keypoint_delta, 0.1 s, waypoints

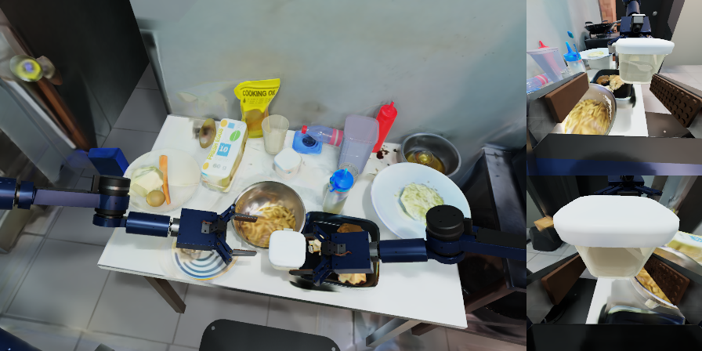R 68 761 296, -91 40 11, 9 -9 99, 73. L -17 738 334, 96 28 1, -2 9 -100, 75. Camera 931, 0 82 57, 100 0 0

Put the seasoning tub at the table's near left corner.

R500500500500499505499500494 L507512482496493485507495485
